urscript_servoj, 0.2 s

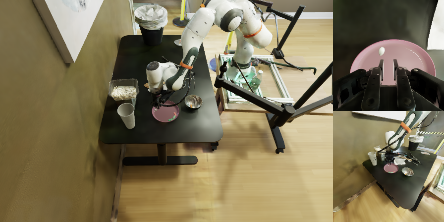R joints 31 44 -4 -104 7 145 55, 553 297 46, -6 2 -100, -55 -83 2, 20. Camera 464 1075 1037, 3 -60 -80, -100 -5 0
servoj([0.5461, 0.7592, -0.0674, -1.8204, 0.1268, 2.5241, 0.9588])
rq_move(197)

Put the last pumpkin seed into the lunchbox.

servoj([0.5665, 0.8248, -0.0880, -1.7545, 0.1213, 2.5338, 1.0153])
rq_move(195)
